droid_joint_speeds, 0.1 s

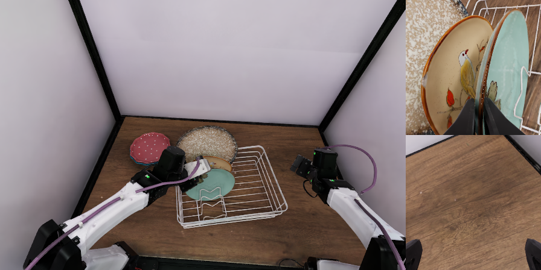R joints -1 73 44 -11 12 21, 370 -349 153, 74 -23 -63, -40 -90 -14, 88. L joints -33 69 48 -17 10 32, 292 86 189, 56 -56 -61, -82 -47 -33, 7. Camera -130 61 859, 67 2 -74, 6 -100 2

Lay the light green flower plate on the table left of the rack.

[0.00, 0.00, 0.00, 0.00, 0.00, 0.00, 0.00, -0.31, -0.31, -0.15, 0.11, -0.46, 0.06, 1.00]
